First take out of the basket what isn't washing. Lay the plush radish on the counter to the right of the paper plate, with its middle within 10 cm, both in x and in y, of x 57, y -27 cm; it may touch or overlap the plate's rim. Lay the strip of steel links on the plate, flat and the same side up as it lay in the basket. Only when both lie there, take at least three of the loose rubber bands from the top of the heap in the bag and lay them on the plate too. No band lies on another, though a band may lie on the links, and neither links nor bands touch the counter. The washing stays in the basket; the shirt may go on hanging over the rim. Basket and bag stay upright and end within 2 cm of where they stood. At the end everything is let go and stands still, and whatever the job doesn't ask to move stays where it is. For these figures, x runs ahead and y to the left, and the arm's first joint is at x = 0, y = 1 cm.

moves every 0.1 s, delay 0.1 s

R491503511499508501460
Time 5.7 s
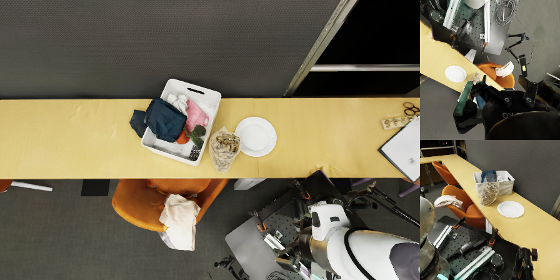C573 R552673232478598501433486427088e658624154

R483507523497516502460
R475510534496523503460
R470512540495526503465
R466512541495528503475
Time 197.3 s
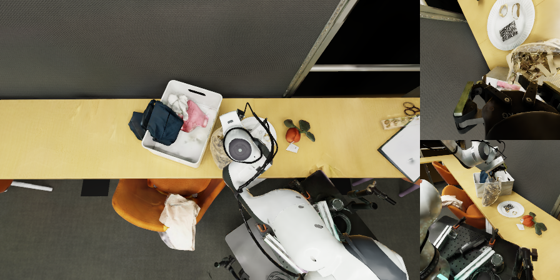C573 R526737343503583556459552425088e571634214

R501502501
R501502501
R501502501
R501502501
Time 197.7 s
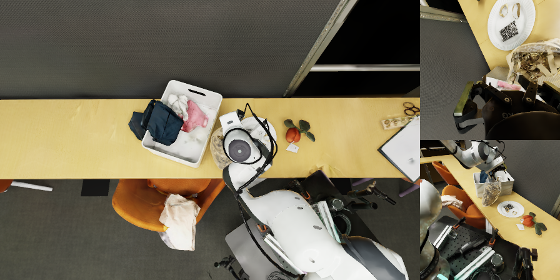C573 R526736343503582557459553426088e570634213

hold
hold
hold
hold
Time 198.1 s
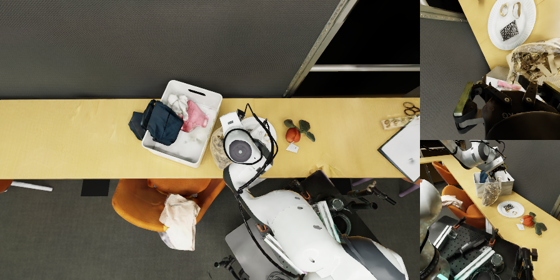C573 R526737343503582557459553426088e570634213

R499499496499500499460
R498496492499500499460
R497494489499500499460
R497493486499500499460
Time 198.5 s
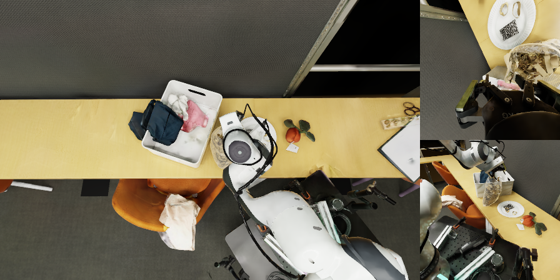C573 R526736343502582557459553426070e570634213

R497493485499501499460
R497493484499501500460
R497493484498501500460
R495494484498501500466
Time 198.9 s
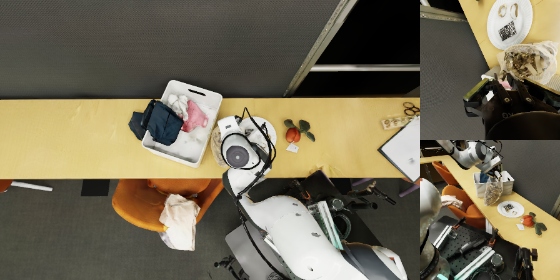C573 R525736339503581558460554426028e570634210

R495492486498501501477
R496491488498501501488
R497484490496501501500
R497478491495500502500
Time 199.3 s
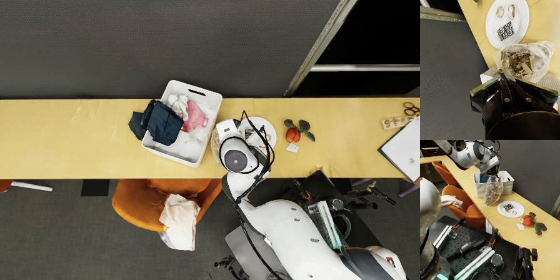C573 R523736337503581558460555426000e569634208

R497464492492500503500
R496451492490499504500
R496442492488498505500
R496438493487497506500
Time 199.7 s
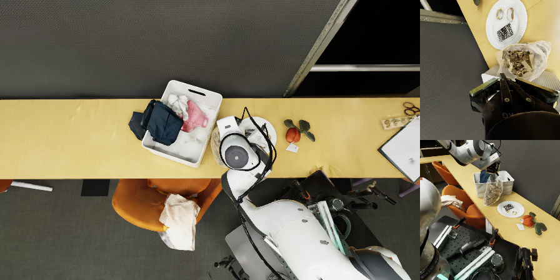C573 R524730337504583556458552425000e573630208

R496452493489497505500
R496468493492497504500
R494483491494497503500
R493492491495497502500
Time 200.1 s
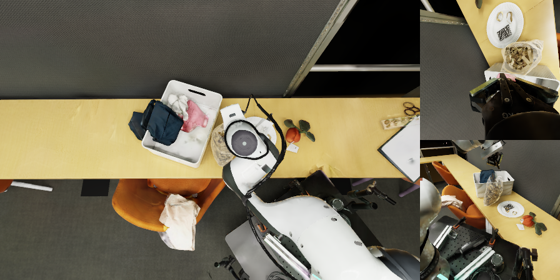C573 R525718337501586550456545423000e580624209

R492494491496497501500
R493494492496497501500
R495492494496498501500
R497492497497498502500
